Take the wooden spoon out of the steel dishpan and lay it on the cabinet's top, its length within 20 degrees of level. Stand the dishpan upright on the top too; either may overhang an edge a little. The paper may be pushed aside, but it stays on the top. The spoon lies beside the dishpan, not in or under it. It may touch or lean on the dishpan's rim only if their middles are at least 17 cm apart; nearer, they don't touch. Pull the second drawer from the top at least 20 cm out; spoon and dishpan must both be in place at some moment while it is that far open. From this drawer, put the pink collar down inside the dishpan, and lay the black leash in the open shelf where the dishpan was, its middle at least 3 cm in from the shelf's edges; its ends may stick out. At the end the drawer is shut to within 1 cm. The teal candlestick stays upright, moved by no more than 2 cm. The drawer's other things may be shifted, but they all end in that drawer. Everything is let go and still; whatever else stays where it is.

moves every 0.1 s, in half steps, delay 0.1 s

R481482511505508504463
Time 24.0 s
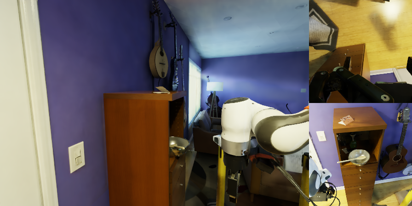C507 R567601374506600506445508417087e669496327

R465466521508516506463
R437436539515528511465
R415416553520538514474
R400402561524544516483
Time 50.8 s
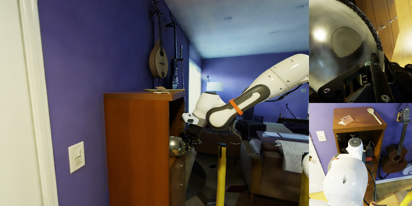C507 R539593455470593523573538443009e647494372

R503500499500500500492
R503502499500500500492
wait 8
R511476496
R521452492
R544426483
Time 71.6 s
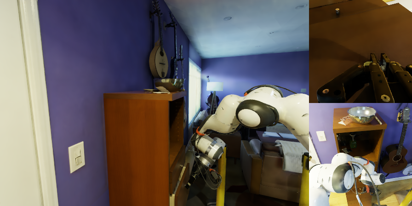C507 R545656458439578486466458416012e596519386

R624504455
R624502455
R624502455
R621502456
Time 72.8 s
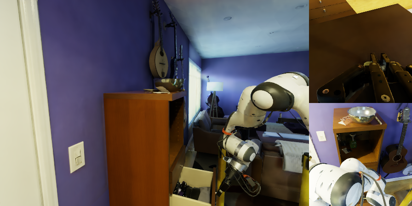C507 R585656442439578485466457416012e612507385

R552502485
R545502488
R541502489
R540502490
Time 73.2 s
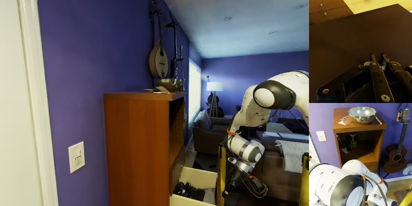C507 R589656440439578485466457416012e614506386

R540502490
R540502490
R540502490
R535502492
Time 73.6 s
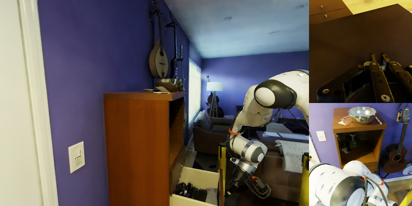C507 R592656439439578485466457416012e615506386

R529502494
R524502496
R521502499
R519502498
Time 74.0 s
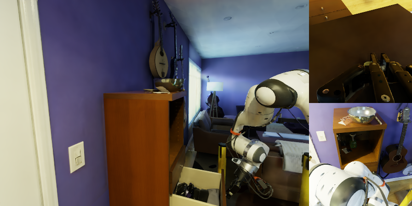C507 R594656438439578485466457416012e616505386

R519502498
R519502498
R519502498
R519502498
R519502498504502502538
R519502498504502502538
R519500498502502501538
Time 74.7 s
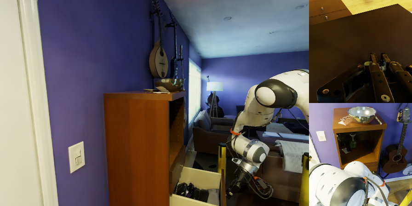C507 R595657439440579486464458416021e616505386

R508498493502500505529
R512470494500500504520
R516444494499500506512
R498400499494510499500
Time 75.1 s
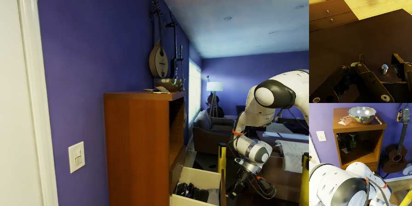C507 R600657440442580487464460416050e619504384

R478360500491522496500
R434340499487534489500
R426370489490528497500
R405374481488532497500
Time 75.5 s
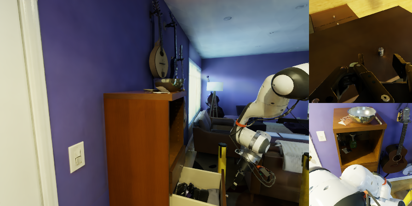C507 R599640444447584489452460422050e630497376

R404416478486532493500
R395442483485534490500
R383464486485532489500
R408484485487524489500
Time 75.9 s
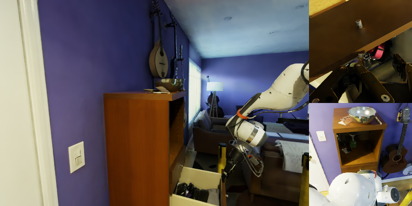C507 R587630444449586493439458432050e640492367

R409496492488522488500
R407502500486522487500
R397508506485526484500
R411512506489520486500
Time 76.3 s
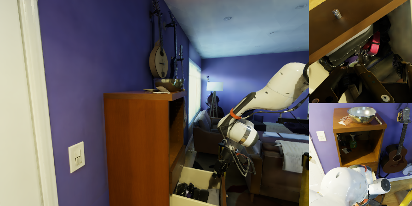C507 R575629443452588494431458441050e635493367

R412528509488522483500
R411540511486524482500
R405548514486528482500
R415544510489524486500
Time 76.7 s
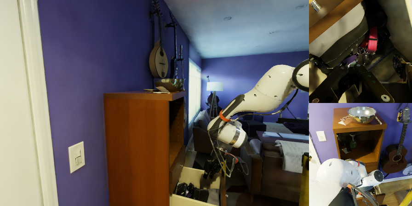C507 R565633445459591493422461451050e625496369

R417556511489524486500
R423564512489524486500
R428564512488526488500
R433562510490524489500
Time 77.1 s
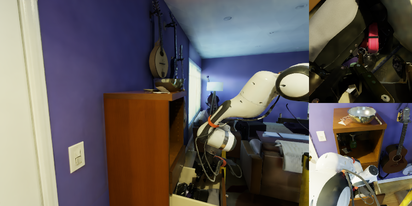C507 R557640447465593493415465460050e614500372

R442548506490518493500
R448540502492516494500
R452532499493514497500
R453526495492512498500
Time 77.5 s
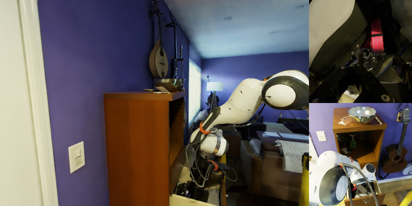C507 R553647449469595494411469467050e605506374

R455522492492512498500
R456520490491510500500
R457520488491510500500
R458518486491510500500
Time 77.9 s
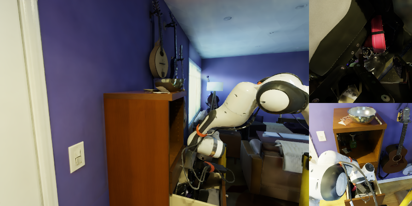C507 R551650451471595494409470470050e602508375

R459518485491510500500
R461514484493508501500
R465510481492506503500
R468506483492506503500
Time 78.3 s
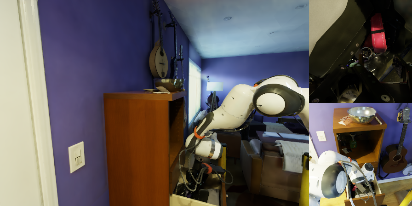C507 R549652451472596494409471471050e600510375

R469502481492506503500
R469500481492506503500
R470500479492506503500
R475500483494504504500
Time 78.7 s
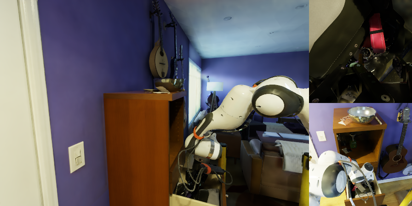C507 R548652450471596493408470473050e599511375

R484502488
R494502495
hold
hold
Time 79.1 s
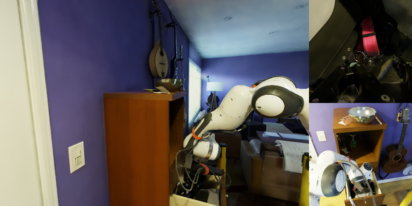C507 R545652449470595492408469475050e598511375

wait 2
R498516499500492500500
R494532495500486500500
R488550492500478500500
R486562493502472501500
R490550497502478501500
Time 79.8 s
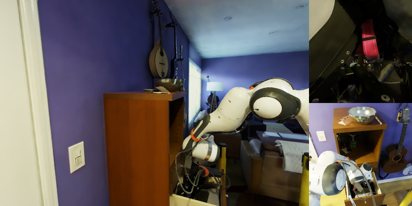C507 R544657447471595489410469469050e596514376

R492546503502478501500
R492540503501480503500
R490536502501480503500
R492528503501484503500
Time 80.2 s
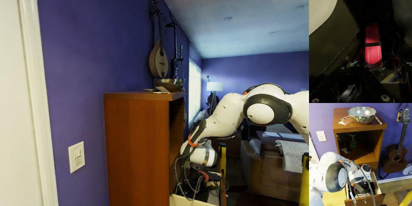C507 R543663446473595487412470463050e593517378

R494524504501484503500
R495522502503486504500
R495520502503486504500
R495520502501486503500
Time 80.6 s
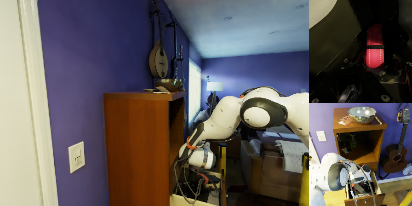C507 R542666446474595486414470458050e591520380

R495520502501486503500
R495520502501488503500
R498514504501490503500
R500508504501492503500
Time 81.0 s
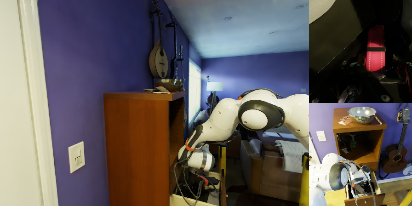C507 R541669445474595485416470455050e590522381

R500504504501494503500
R501500503501494503500
R501500503501494503460
R501500503501496503460
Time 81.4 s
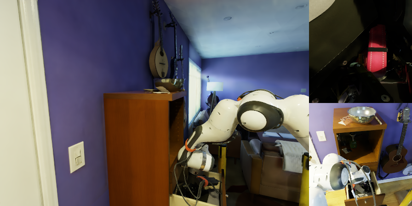C507 R541670445474595484417470453048e589523382

R502500501501498503460
R500500500501498503462
R499498497500500500470
R498498499500500500472
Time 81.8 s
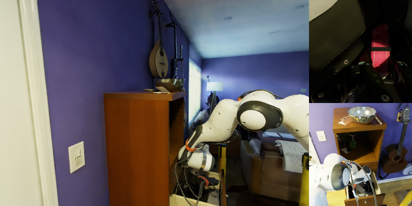C507 R541670446473595484418469452028e590523382

R498498499500500500472
R498498499500500500472
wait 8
R509472504
R516444508
R527408513
R538378509500502500490
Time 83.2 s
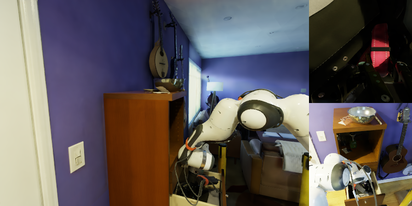C507 R541666448473595485419469451028e592520382

R542356500500506500490
R544344488501510503490
R540338472503512504490
R538336463504514506490
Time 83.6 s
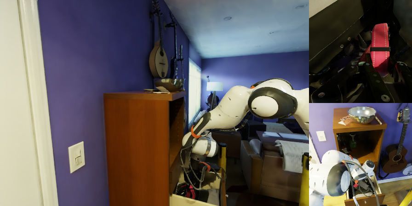C507 R545646452471595489418469452028e603509377

R537336455505516509490
R537336455505518509490
R536338457506520510490
R534338461508520511490
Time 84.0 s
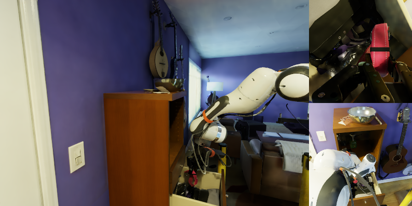C507 R549622450467594494415468457028e621497369

R532338462509520513490
R532340462509520513490
R528340465509520513490
R528342469509520513490
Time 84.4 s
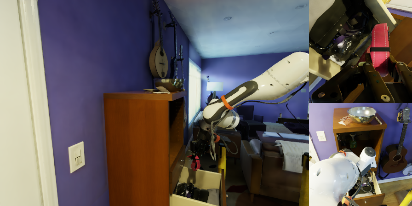C507 R552598448462593503414466463028e643492361

R525342474509518513490
R525344476508518511490
R521346484506518510490
R519346489507518508490
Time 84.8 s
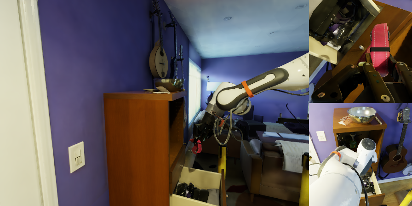C507 R554574446456589511413461468028e660491353

R514346498507518508490
R511346505508520506490
R506348512508520506490
R502348514506520505490
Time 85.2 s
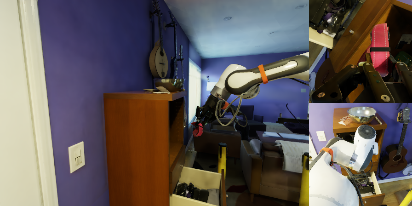C507 R555553446452586518414458472028e667493346

R500350518506520505490
R499350520507520503490
R499350521507520503490
R498350523507520503490
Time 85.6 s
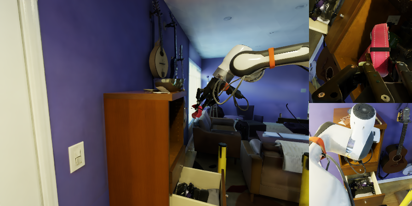C507 R555527448449582527414454478028e668493343

R497350525507522503490
R496350527507522503490
R493352532507522503490
R490352535507522503490
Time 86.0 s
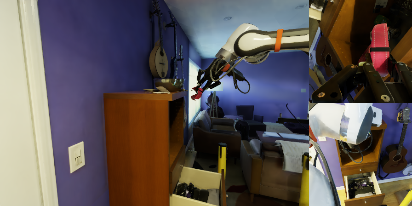C507 R555503449447577536415450483028e666493342

R473358547507522503490
R457364557507522503490
R434400568504518500490
R418434578503514499490
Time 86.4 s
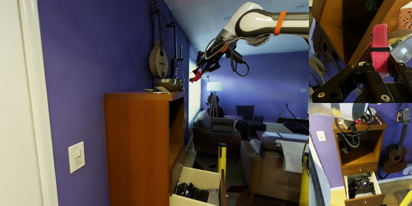C507 R553482452447573543417447486027e659491345

R409460583502512496490
R427480569499510497490
R426490567497508496490
R425494564496506498490
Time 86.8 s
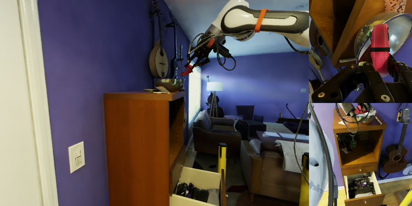C507 R542477461449572546416447488027e647490353

R417496567
R429500555
R426510558495504497490
R423518559495504496490
